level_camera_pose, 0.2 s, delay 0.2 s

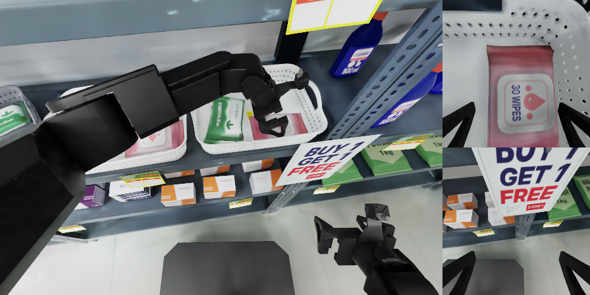R 276 486 82, -1 67 74, 100 0 1, 99. L 150 427 335, 53 85 -6, 5 -11 -99, 99. Base. Camera 466, 0 87 50, 100 0 0
R569621270499567574600500501099 L538607334553585494505489401099 B500500500

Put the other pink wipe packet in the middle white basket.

R569621270499567574600500502099 L537610335552585498506494400100
